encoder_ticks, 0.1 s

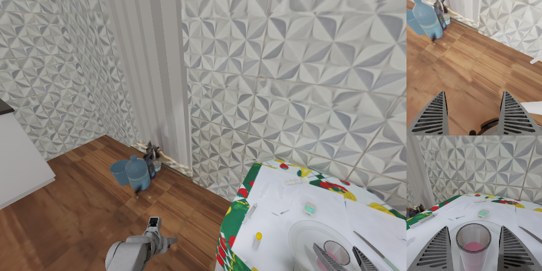R joints -122 -5 22 -127 22 10 11, 291 -393 108, 93 -7 -37, -8 -100 -1, 109. L joints 67 0 0 -102 0 54 -1, 442 218 -152, 51 -2 -86, -1 -100 2, 119. Base. Camera 47 23 692, 84 1 -54, 0 -100 0
660,1994,2296,607,2296,2159,2173,109,2810,2046,2052,888,2043,2668,2042,119,0,0,2048

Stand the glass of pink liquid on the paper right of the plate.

676,1993,2290,631,2290,2168,2175,110,2810,2046,2052,888,2043,2668,2042,119,0,0,2048
